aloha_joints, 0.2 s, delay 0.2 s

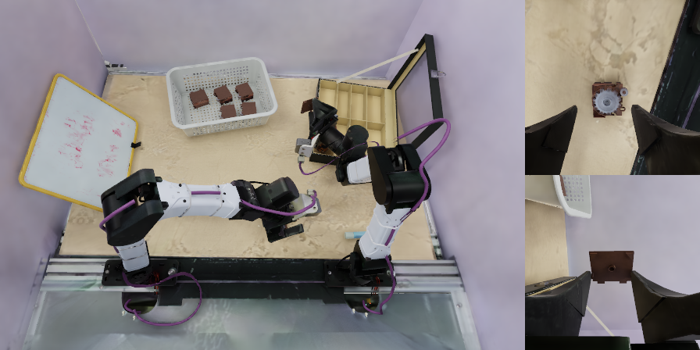R joints 7 107 37 71 -37 -89, 457 -178 179, 73 69 0, -1 0 100, 56. L joints -70 101 64 -20 3 8, 134 -82 69, 12 -54 -83, -98 -20 -2, 75. Camera -186 12 975, 46 -4 -89, 0 -100 4
[-1.228, 1.760, 1.120, -0.342, 0.046, 0.133, 0.85, 0.120, 1.859, 0.644, 1.247, -0.644, -1.561, 0.63]

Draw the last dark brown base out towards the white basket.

[-1.225, 1.777, 1.115, -0.331, 0.046, 0.135, 0.85, 0.120, 1.859, 0.644, 1.252, -0.650, -1.564, 0.16]
